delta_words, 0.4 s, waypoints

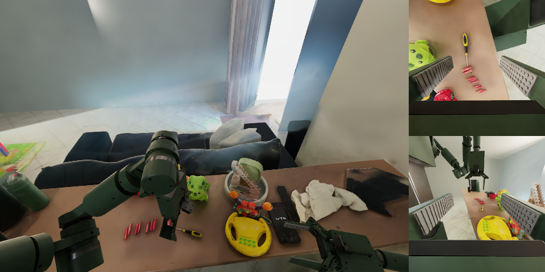R 232 543 220, -98 0 20, 20 0 98, 85. L -83 577 282, 0 100 0, -29 0 -96, 85. Base. Head 0 37. Camera 720, 0 61 79, 100 0 0

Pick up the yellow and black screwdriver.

R right 0 L right 0 tipaway 0 B519493501
